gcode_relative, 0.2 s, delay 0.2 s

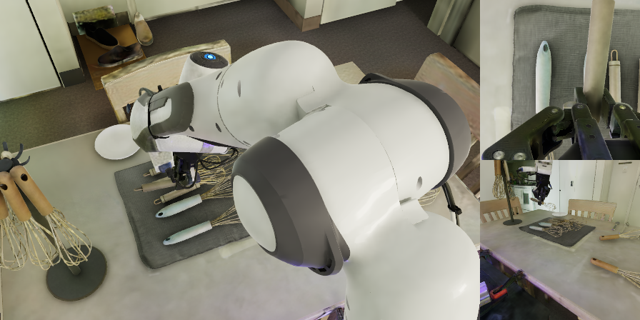R 564 118 170, 4 26 -96, 100 3 5, 18. Camera -28 204 958, 59 -24 -77, -37 -93 0

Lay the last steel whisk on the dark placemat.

G91 G1 X-0.9 Y-4.3 Z-17.7 A-3.2 B0.6 C-0.3 S0.5
